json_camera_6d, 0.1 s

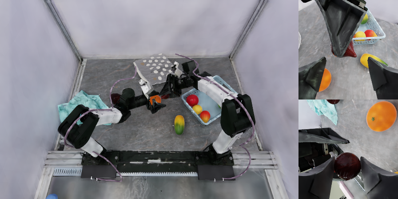R 83 -30 903, -78 19 60, 63 27 73, 49. L 59 -3 892, 93 -28 22, 36 73 -57, 89. Camera 950, -3 -50 -87
{"right": {"position": [0.083, -0.030, 0.903], "rotation": [0.022, -0.942, 0.334, 0.625, 0.274, 0.731], "gripper": 0.049}, "left": {"position": [0.059, -0.003, 0.892], "rotation": [0.002, -0.616, -0.788, 0.362, 0.735, -0.574], "gripper": 0.089}}

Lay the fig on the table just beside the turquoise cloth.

{"right": {"position": [0.082, -0.030, 0.903], "rotation": [0.023, -0.942, 0.334, 0.625, 0.274, 0.731], "gripper": 0.043}, "left": {"position": [0.074, -0.020, 0.891], "rotation": [-0.011, -0.611, -0.792, 0.379, 0.730, -0.568], "gripper": 0.089}}
